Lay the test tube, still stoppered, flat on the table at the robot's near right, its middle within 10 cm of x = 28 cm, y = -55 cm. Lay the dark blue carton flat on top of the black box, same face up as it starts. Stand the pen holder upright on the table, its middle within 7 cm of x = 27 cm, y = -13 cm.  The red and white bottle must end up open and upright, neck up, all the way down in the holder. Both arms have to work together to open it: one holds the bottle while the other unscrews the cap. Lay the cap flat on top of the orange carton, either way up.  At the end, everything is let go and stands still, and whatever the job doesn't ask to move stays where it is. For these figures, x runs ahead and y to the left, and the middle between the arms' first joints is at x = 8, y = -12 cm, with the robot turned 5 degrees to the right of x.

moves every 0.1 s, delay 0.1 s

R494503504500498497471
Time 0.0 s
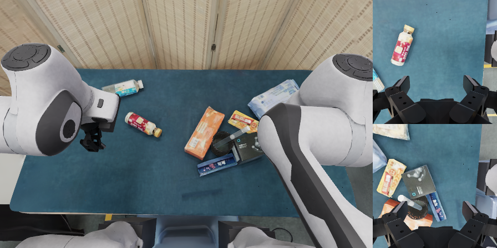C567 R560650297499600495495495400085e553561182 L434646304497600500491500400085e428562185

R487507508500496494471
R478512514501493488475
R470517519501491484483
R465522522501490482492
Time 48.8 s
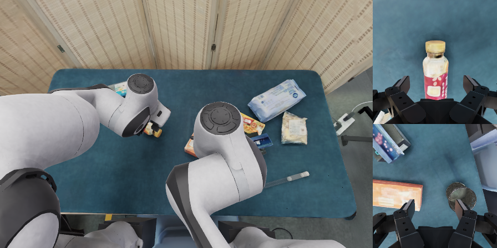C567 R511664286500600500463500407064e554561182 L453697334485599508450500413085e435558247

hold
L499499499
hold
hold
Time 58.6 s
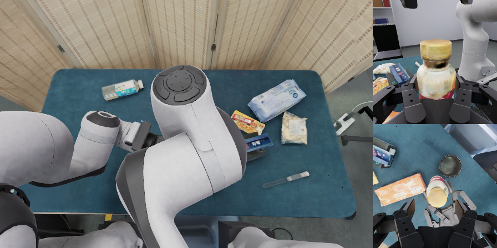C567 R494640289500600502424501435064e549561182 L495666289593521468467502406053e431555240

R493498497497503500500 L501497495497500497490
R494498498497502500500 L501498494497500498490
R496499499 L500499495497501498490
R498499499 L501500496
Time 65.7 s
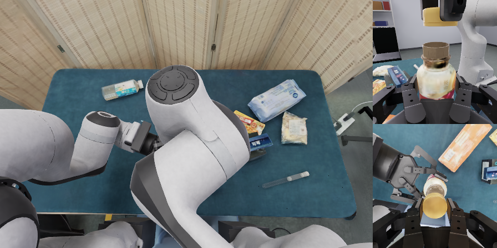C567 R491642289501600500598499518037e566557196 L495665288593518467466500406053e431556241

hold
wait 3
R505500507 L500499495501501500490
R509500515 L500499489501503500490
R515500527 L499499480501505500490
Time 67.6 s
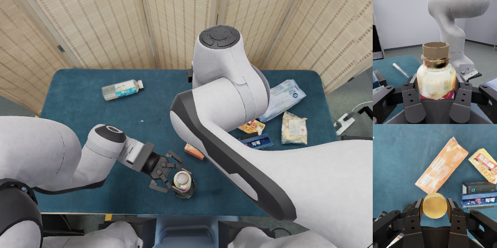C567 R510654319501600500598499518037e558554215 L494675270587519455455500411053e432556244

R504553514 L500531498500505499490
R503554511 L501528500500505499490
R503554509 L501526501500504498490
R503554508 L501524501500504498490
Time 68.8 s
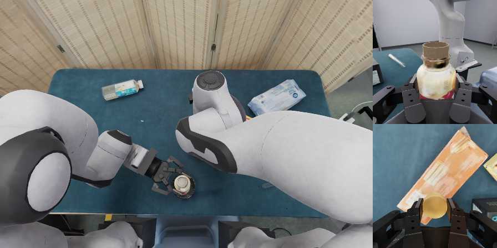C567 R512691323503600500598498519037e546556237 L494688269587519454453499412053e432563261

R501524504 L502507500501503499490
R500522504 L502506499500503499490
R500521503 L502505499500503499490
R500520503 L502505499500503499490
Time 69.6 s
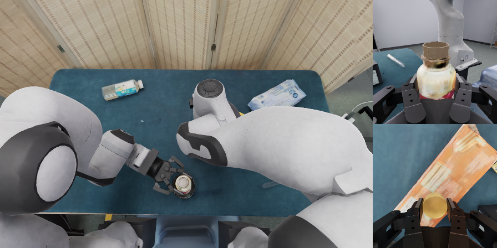C567 R512700323502600500598498519037e543559243 L495690270586518453452500412053e432565263

R500514502 L497500499
R500511502 L498499499
R500508502 L498499499
R500507503 L498499499
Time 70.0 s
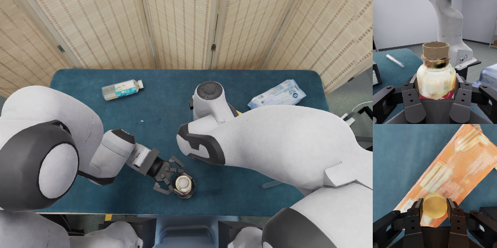C567 R512702323503600500598498519037e542559244 L495691269586518452451501413053e433565264

R500506503 L498499499
R500506502 L498499499
R499505500 L498499499
R498503499
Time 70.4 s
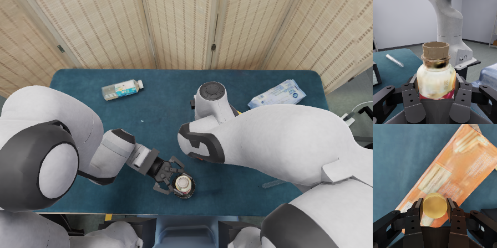C567 R512703324501600501598499517037e542560245 L495691269586518452451501413053e433565264

R498501499
hold
hold
hold
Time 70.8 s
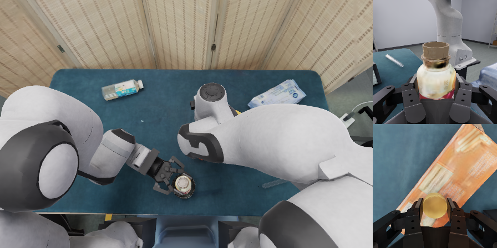C567 R512704324500600501598500517037e542560246 L494691269586518452451501413053e432565264

hold
hold
hold
hold
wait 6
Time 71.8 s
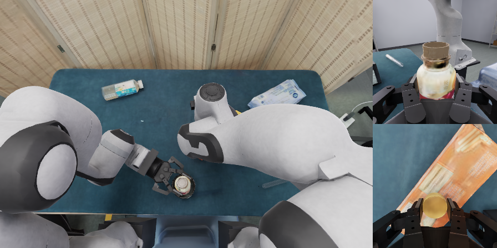C567 R512704324500600501598500517037e542560246 L494690269586518452451501413053e432565264

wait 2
R500498500500500500530 L501500501499500500532
R500498500500500500530 L501500501499500500532
R500490500499500500530 L494499505499500500532
R501482500499500500522 L487497509499500500525
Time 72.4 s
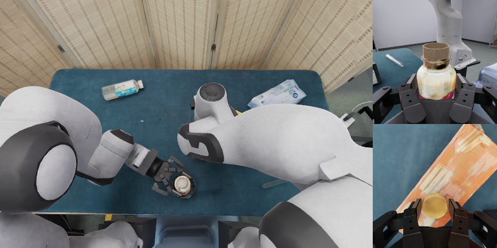C567 R512703324500600501598500517052e542559245 L494690269586518452451500413068e432565263

R502469499499500499514 L478494513499500500516
R504458499499500499506 L472490517499500499508
R504461499 L476491516
R511459499 L476487516
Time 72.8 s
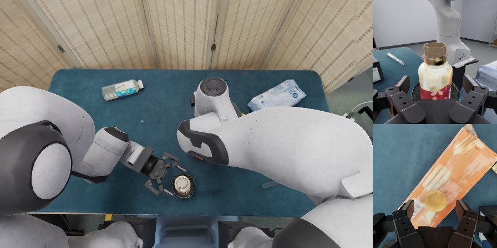C567 R511694324499600501599501517066e545557239 L487689273586519453452500412085e430564262

R518459499 L477484515
R520465499 L479484513
R528463500 L478477515
R534461501 L477471515
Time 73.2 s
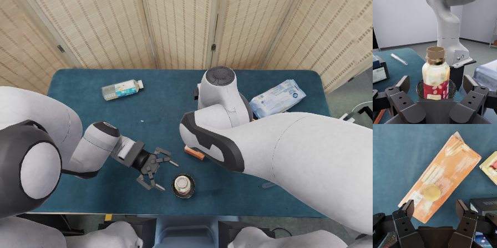C567 R515683324499600501599501516066e550555231 L481684276586519453452500412085e427562259

R541458501 L476465515
R544456501 L476461515
R533468500 L482471511
R521481499 L489482507
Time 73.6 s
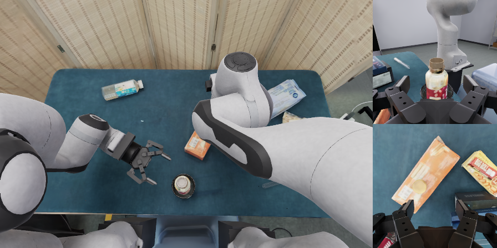C567 R526671325499600501599501516066e555554223 L475674280586518453452500412085e426560253

R510493499 L494493503
R505500498499498498500 L497499500
R503502499 L498501499
R502502500 L498501499
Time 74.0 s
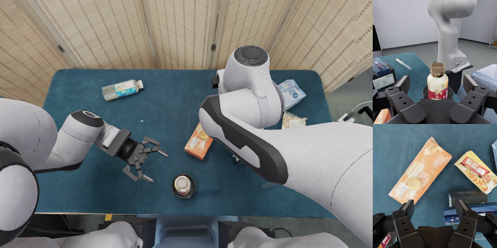C567 R528669324500600501598500517066e556553220 L474672281586519453452501412085e426558249

R501502501 L498501500
L498502501
R499501501 L499502502
R498501501 L499502503
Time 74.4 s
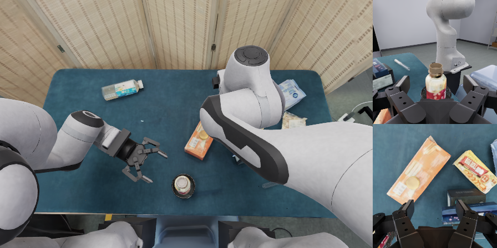C567 R529669324500600501598500518066e556553220 L474672280586518452451500413085e426559250

R498500501 L500501503
L500501502
hold
hold
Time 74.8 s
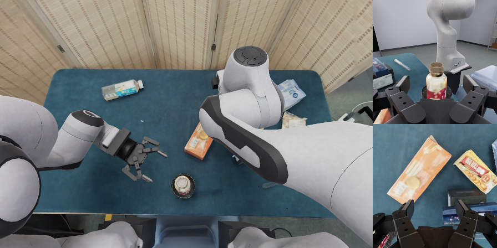C567 R528670324500600500598500518066e557553220 L474673281586518452451499413085e425559251

hold
hold
hold
hold
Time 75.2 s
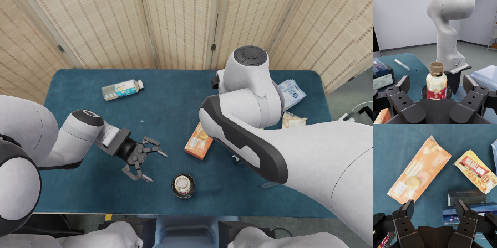C567 R528669324500600501598500518066e557553220 L474673281586517452451499413085e425559252

hold
hold
hold
hold
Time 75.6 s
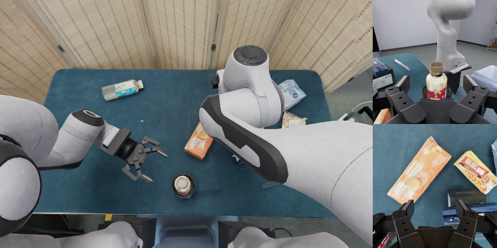C567 R528669325500600501598500518066e556553221 L474673281586517452451500413085e425559252

hold
hold
hold
hold
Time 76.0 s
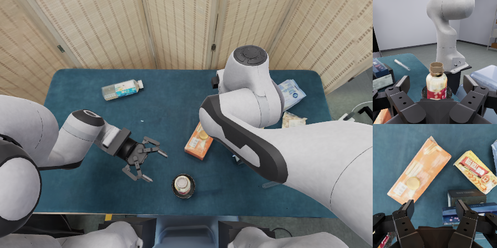C567 R528669325500600501598500518066e556553221 L474673281586517452451500413085e425559252

done
